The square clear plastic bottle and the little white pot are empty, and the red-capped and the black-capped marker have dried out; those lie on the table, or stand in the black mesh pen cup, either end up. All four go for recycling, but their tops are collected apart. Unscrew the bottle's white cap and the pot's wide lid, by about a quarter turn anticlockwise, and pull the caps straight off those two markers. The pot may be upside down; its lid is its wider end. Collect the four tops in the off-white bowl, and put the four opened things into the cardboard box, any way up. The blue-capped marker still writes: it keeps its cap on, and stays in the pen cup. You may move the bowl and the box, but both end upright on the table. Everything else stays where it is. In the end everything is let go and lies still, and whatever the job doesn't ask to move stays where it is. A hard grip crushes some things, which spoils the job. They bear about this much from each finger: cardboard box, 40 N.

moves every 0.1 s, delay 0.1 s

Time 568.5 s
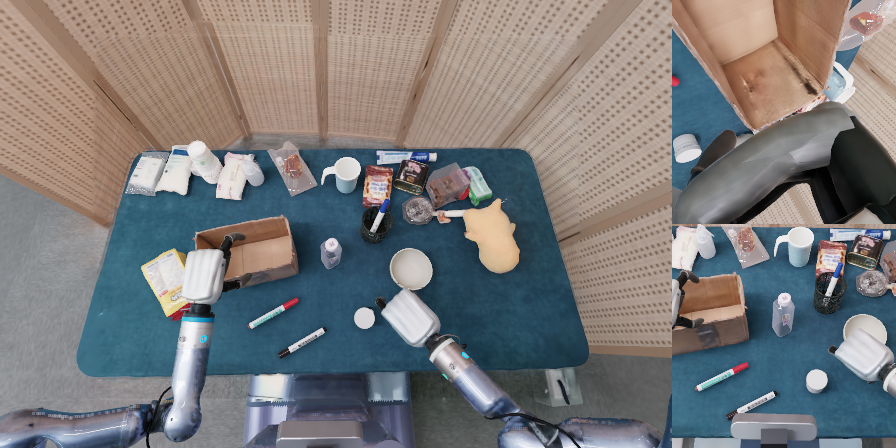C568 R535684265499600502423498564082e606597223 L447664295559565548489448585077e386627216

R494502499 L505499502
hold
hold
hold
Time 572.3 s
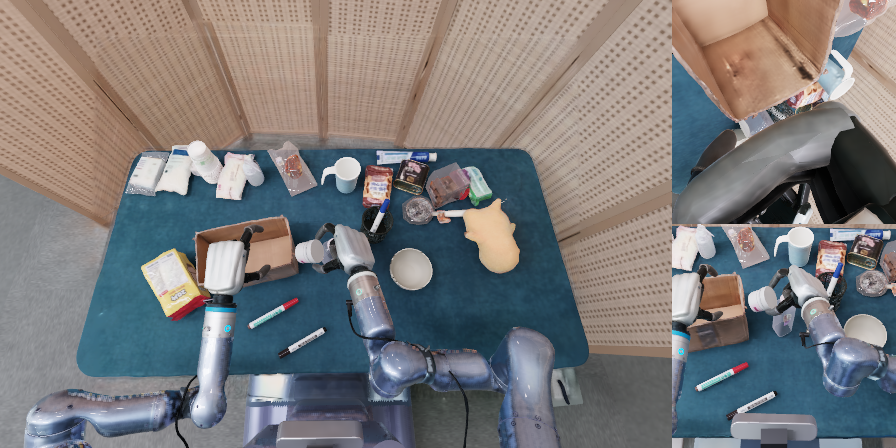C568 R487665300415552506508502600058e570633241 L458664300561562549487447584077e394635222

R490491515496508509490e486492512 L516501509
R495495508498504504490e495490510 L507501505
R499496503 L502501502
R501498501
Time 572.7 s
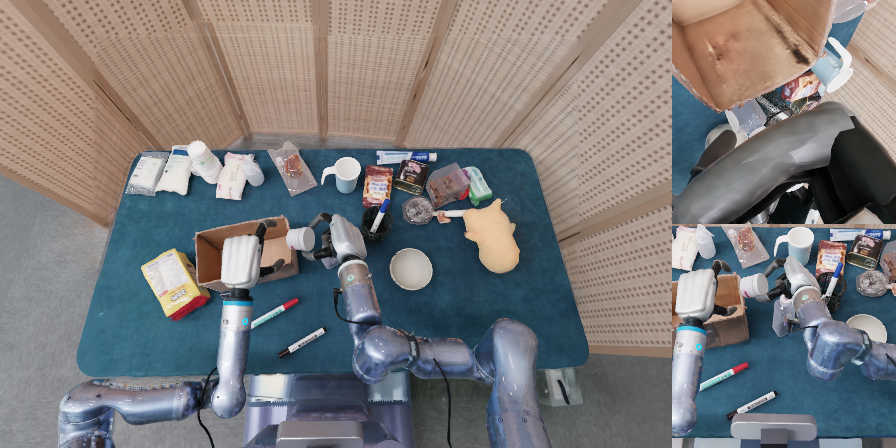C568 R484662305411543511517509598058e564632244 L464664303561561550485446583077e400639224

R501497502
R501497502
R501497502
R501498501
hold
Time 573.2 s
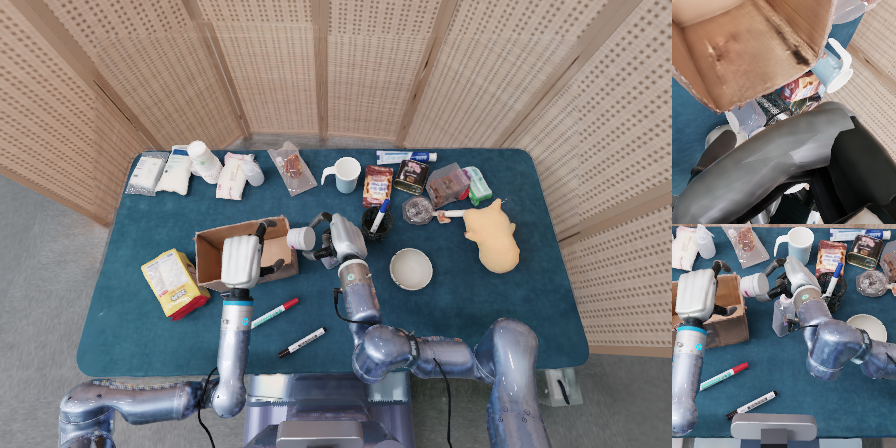C568 R484662305411544512517509598058e564632244 L464664303561561551485446583077e401639225

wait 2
L512501503
L524503506
L528503506
L523503506
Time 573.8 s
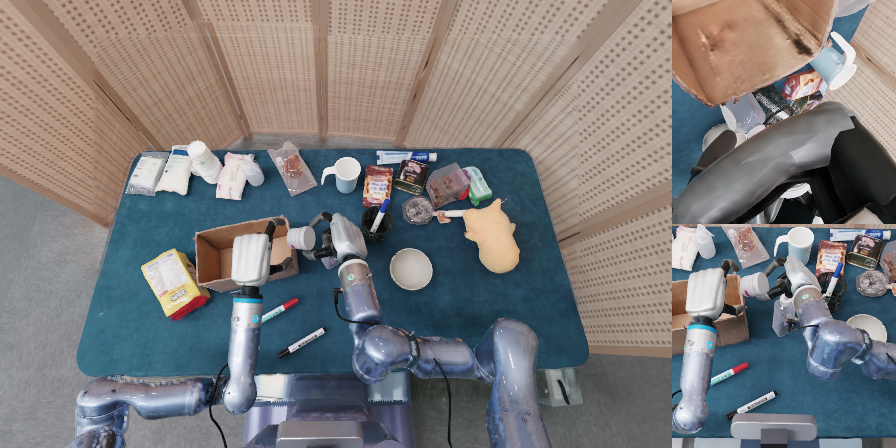C568 R484662305411544512517509598058e564632244 L470665304561561550486446583077e405641226

L512501504500500499460
L504500501500500499460e503498506
L499500500500500500460e500497505
L500500500500501500460
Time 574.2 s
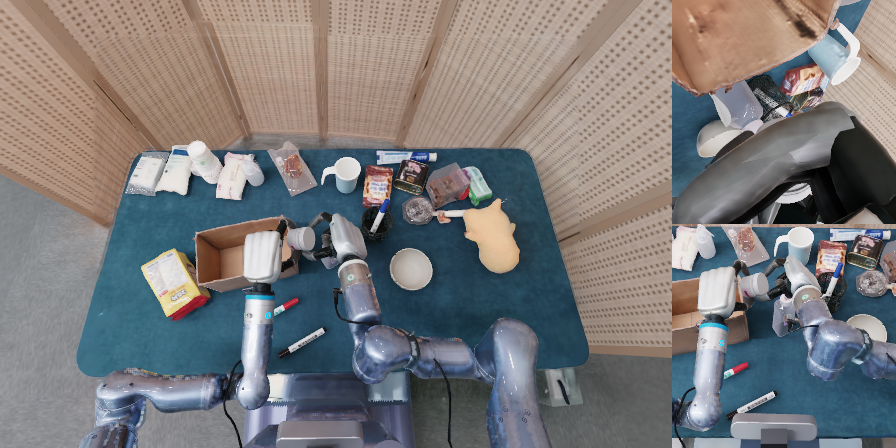C568 R484662305411544512517509598058e564632244 L474666306562560550485446583047e410643228

L500500500500501500460
L500500499500500500460
hold
hold
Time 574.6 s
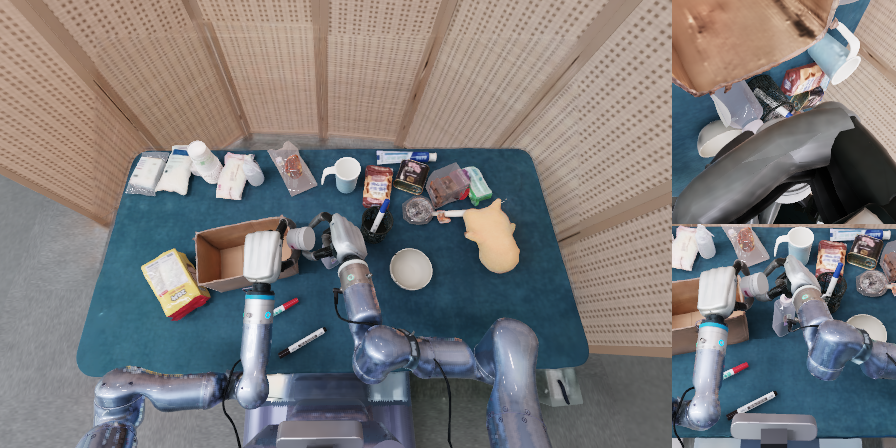C568 R484662305411543512517509598058e564632244 L474666306562560550485446583047e409642229

hold
hold
R501500501506497500490 L500501500493503501490
R501500501513494499490 L500501500487506502490
R501499501521491497490 L500499501482509502490
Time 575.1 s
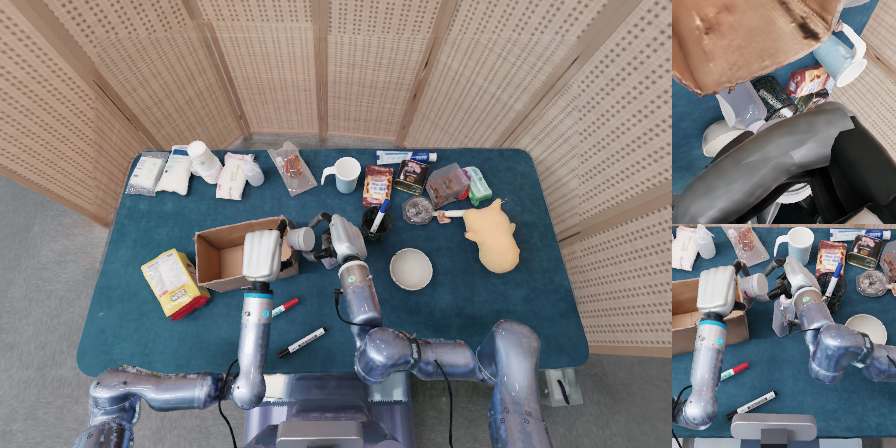C568 R484662305410543511514504599058e566632243 L474666306562564545488451586047e407640230

R501498501525489496490e522501489 L500499501479510502490
R502498500526488495490e521498491 L499499501479510502490
R502498500526487494490 L499500501480510502490
R501499499526488495490 L498501501480509503490
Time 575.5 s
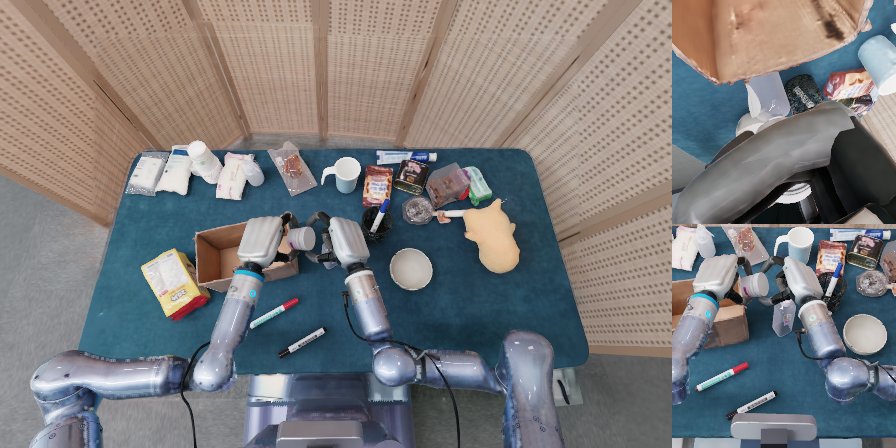C568 R484662305410542512500471596058e574634239 L474666306565575516502477597047e398624237

R501499499526488495490 L497501501480509503490
R501498499527488495490 L496501501480509503490
R501498499528487494490 L499500501481509503490
R498501496525487494490 L502495503485508501490
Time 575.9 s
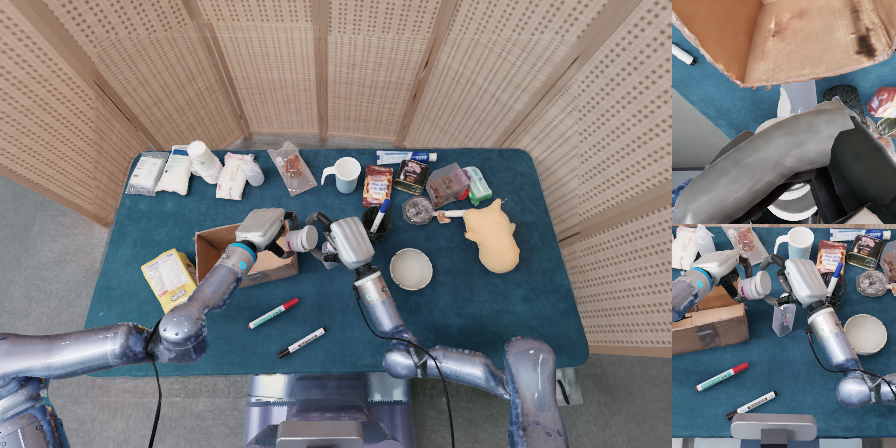C568 R486661306410541513483439578058e576635236 L473667305561578485516506599047e394602243

R496501495522488495490 L500494505488506501490
R496500496515492497490 L499496504491504501490e512465507
R496500497510495498490 L500496505494502500490
R496501497505497499490 L500497503
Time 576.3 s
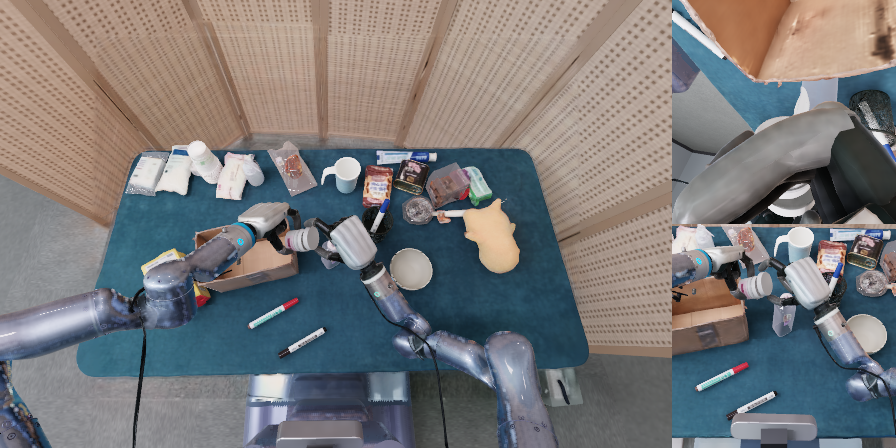C568 R486661305410543513471422556058e571636238 L473667306558575468524523594047e397586247

R497501498 L500497503
R497501498 L501498502
R498501499 L501498502
R498501499 L501498503
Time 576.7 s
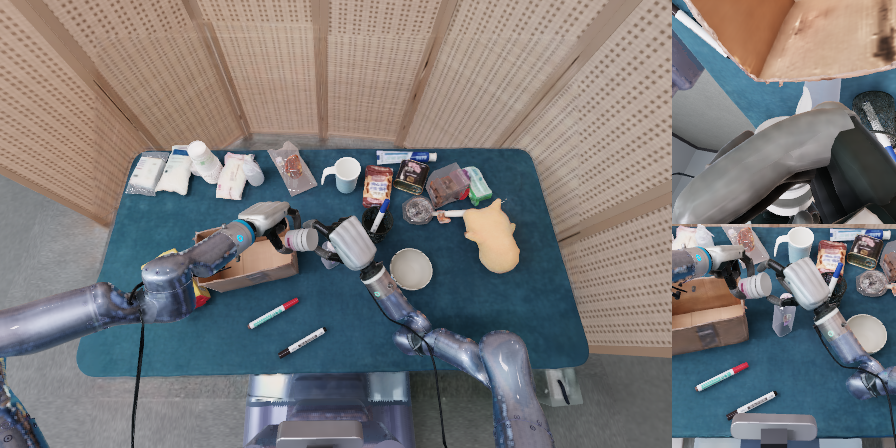C568 R485661305411543513469421553058e569636238 L473667306558574466524525594047e398584247

R498501499 L501498502
hold
hold
hold
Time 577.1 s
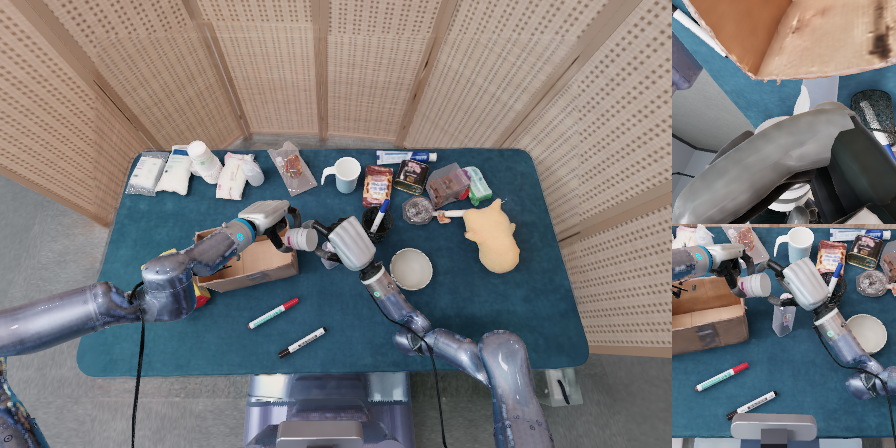C568 R485661305411543512469421553058e570636238 L473666306558575466524524594047e398584247

hold
R508498499 L491503501501502500490
R516495498499500500490 L481507502502504501490
R535504497496501497490 L474503505507510503490
R547514496493500495490 L475497505511516505490
R557525496491500492490 L478496506513521506490
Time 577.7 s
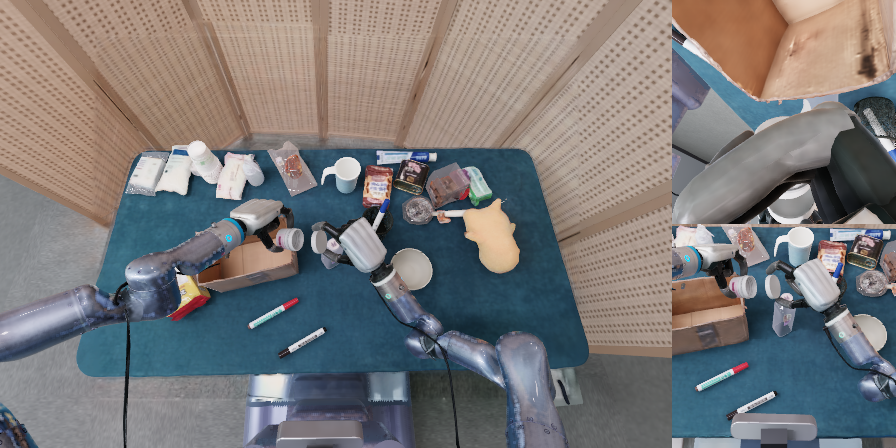C568 R493662303411545510468424556058e577633237 L467667307551579465534518592047e394584244

R559529495490500491490 L478500508512524508490
R559532494487499488490 L478504508511526509490
R558533495486499485490 L478506507510527510490
R557534496484499482490 L479511502509527510490
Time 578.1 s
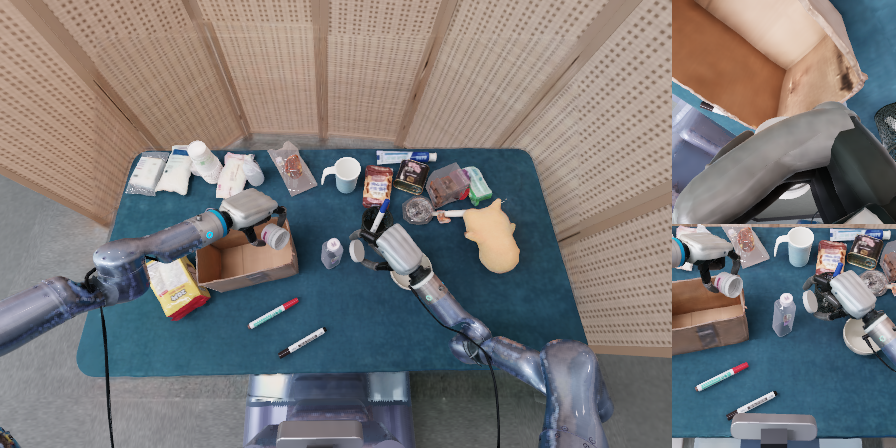C568 R516673301418557500457439567058e589623235 L458667310529589466563509577047e393582242

R556536495482500480490 L480514500509527511490
R553538496483500479490 L481520493507527511490
R551540496485500480490 L481523488507527511490
R544540496487499482490 L483536484505523511490e500526504
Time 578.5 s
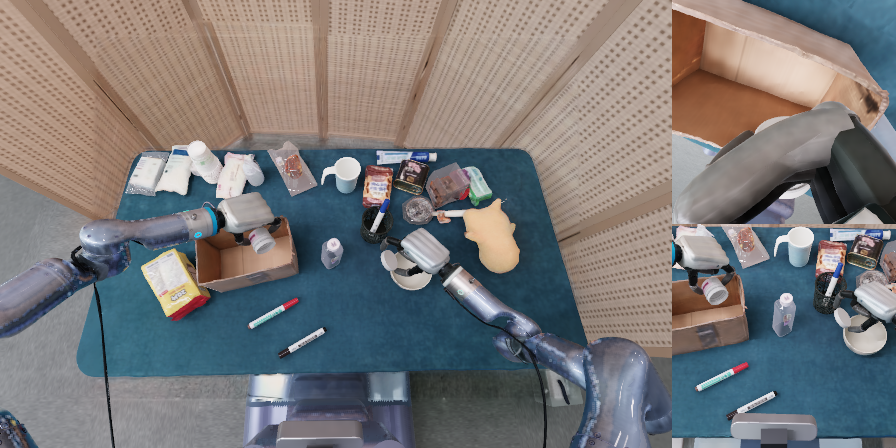C568 R537688299436575483445471578058e595610236 L450673309501596472586513549047e395585245

R538539496488499483490 L486546483503519509490
R524530497491499487490 L490548487502513506490
R513522499494499491490 L494544492501507503490
R504511499497499496490 L496543495500504502490
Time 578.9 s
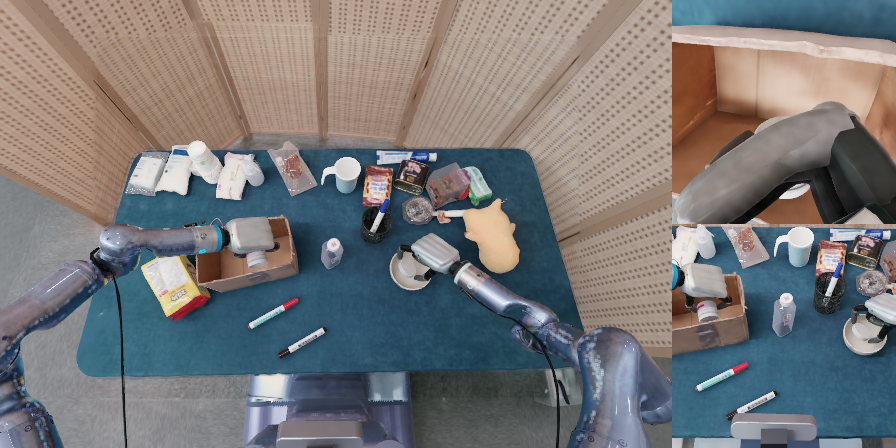C568 R550702298452583471441494581058e593607239 L446690304484597480594521528047e396596246

R501504500 L497543495
L498535496
L498528497500500501490
L499515499
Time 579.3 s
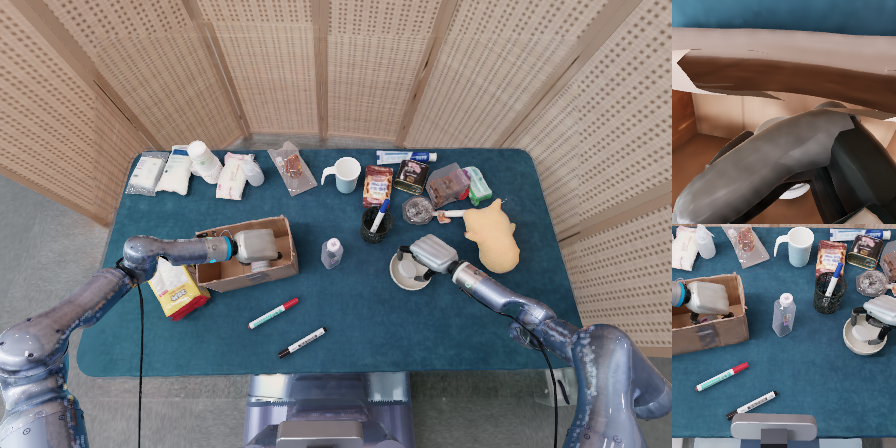C568 R551704298454583469440497580058e592608240 L445704303482596480594523525047e399608247

L499506499
L498501501
hold
hold
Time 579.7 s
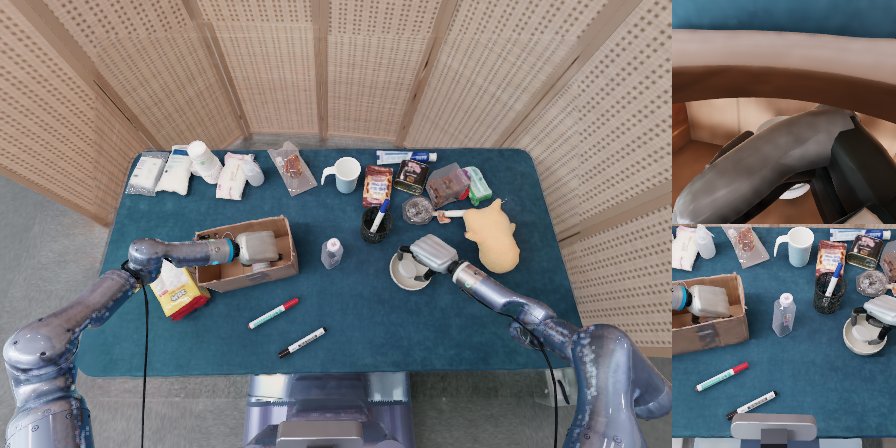C568 R551704298454583469440497580058e592608240 L445708303481596480594523525047e401610247

hold
R500500500500500500517 L499500499500500500517
R500500500500500500517 L499500499499500500517
R500500500500500500515 L500500500499500500515
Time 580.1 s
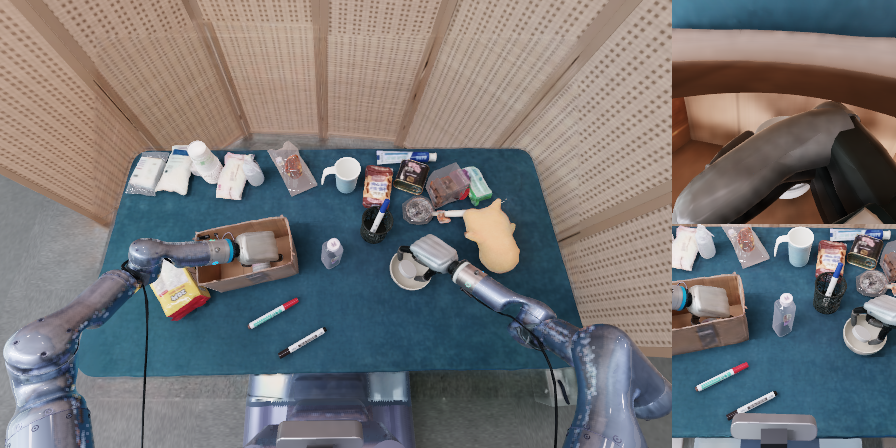C568 R551704298454583469440497580060e592608240 L445708303481596480594523525049e401611247

R500500500500500500505 L500500501500500500506
hold
hold
hold
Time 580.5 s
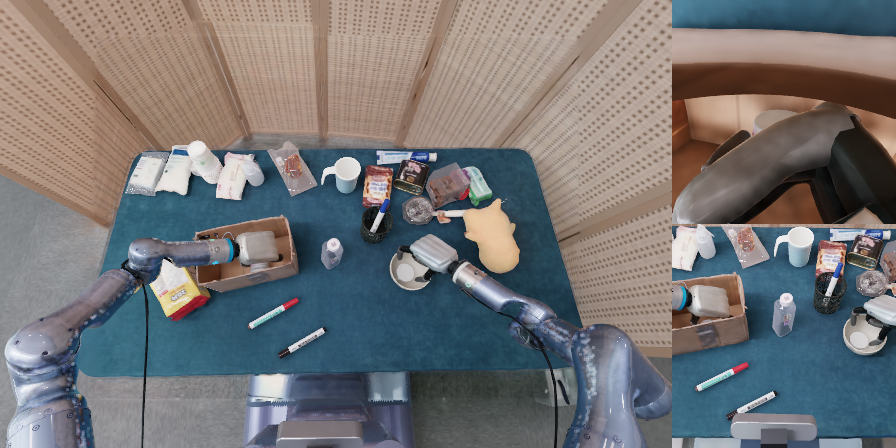C568 R551704298454583469440497580063e592607240 L445708303481596480594523525053e400610247

R495491498 L499492500502500498500
R490482496501501499500 L499484500503500497500
R474474493503501498500 L497479501504499496500
R462473489503502499500 L497479501505499495500
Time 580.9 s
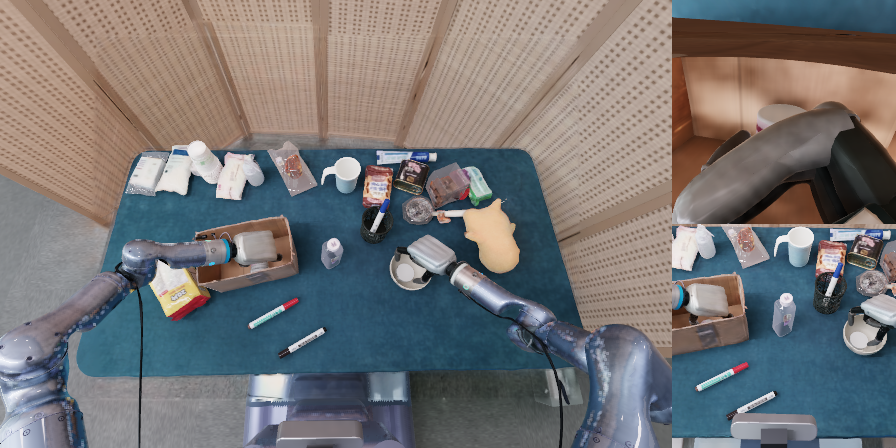C568 R547700296457585470440497580063e594603240 L445704303484597483595520525053e397609245

R453478485502502501500 L495473500507499492500
R455485485 L494467500508500490500
R450493482500502501495 L491457497512500485500
R445497482500502501495 L490450495516500481500
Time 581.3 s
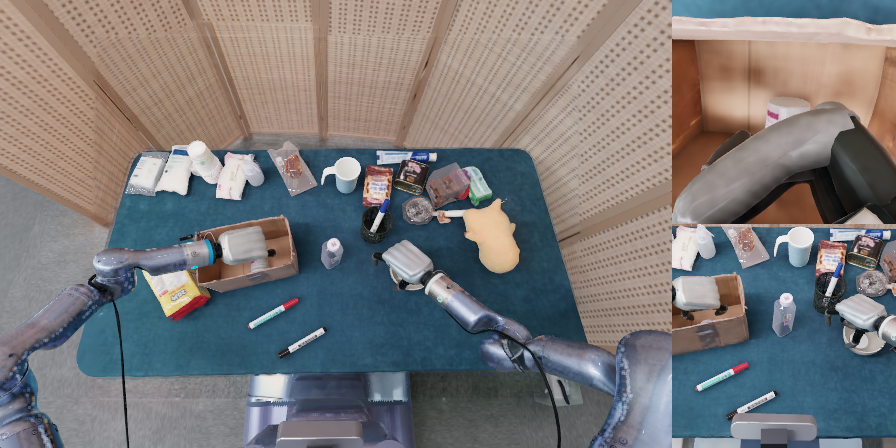C568 R529693290459588474439495579063e595599239 L443692303496600494596505527053e389607237

R439503479499502502485 L489450488516499479500
R439506480499502502487 L491451484517499479500
R437510480498502501486 L497459470517498480491
R438513481498502501492 L503466459516497480491
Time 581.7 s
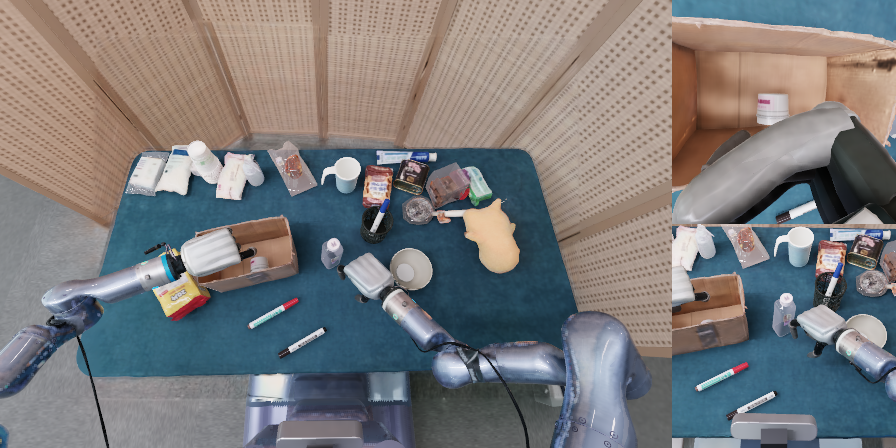C568 R506695282459588476440494580048e584608246 L439672298523595519593472524053e381611219

R436514483498501501500 L508476450515495479500e500536432
R437516487497501500500 L509481450516492479500e512542430
R442516493497501499500 L508486458515492482500
R448517496497500499500 L506487468512494484500
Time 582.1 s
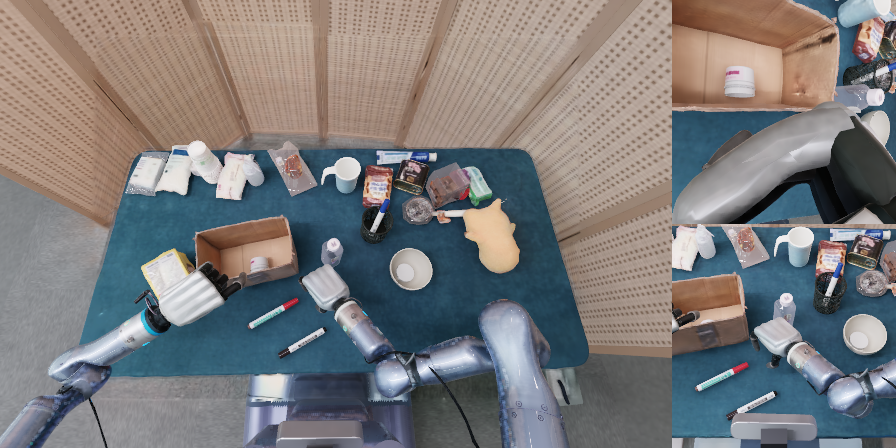C568 R481701277459588474441497581041e564621251 L442663279545578543579443521050e381624196

R466518498498500499500 L503491480509497489500
R481518497498500499500 L502495487506499493500
R494511499 L501498495503499497500
R497503499e494498501 L500500498
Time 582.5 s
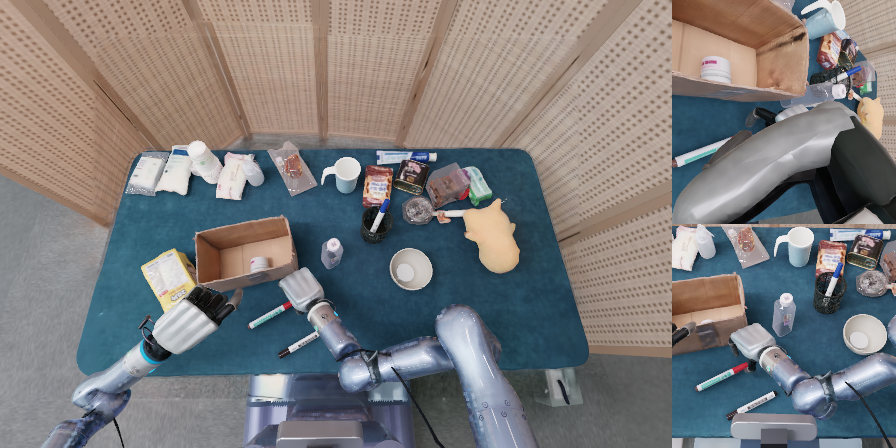C568 R469708276461588472441500581041e551626250 L443659272553566554570430517050e386631188

R500500501e496497502
hold
R502500502
hold
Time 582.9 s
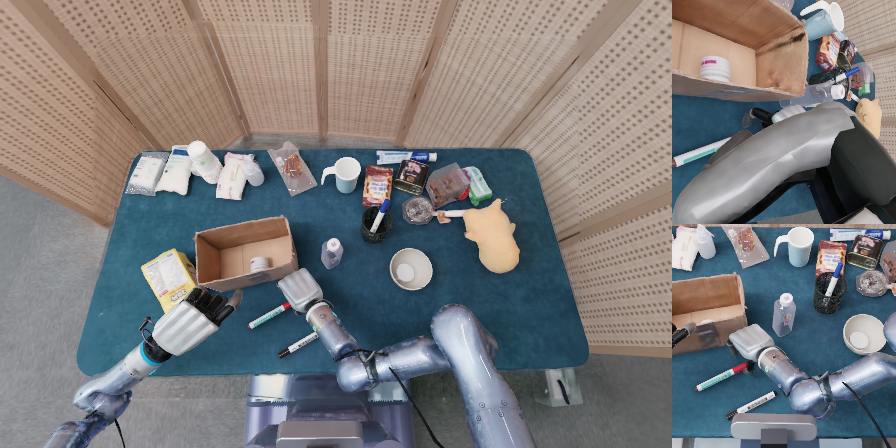C568 R468708276460587471441500581041e550626250 L443659272553565554569430517050e387632188

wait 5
R500509500
R500519500
R500521498
R499517497
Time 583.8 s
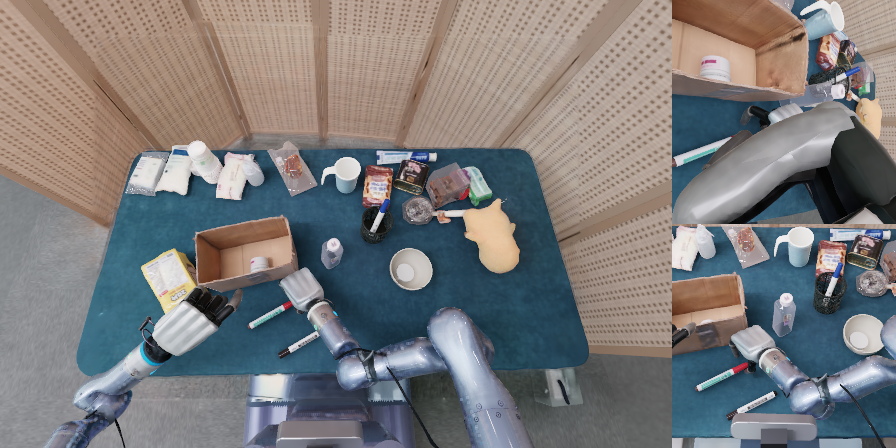C568 R469712277460588472442500581041e549628249 L443659272553565554569430517050e387632187

R499510498500500500461
R499504498500500500461
R499502499500500500489e495497502
R500503499500500500489e494497502
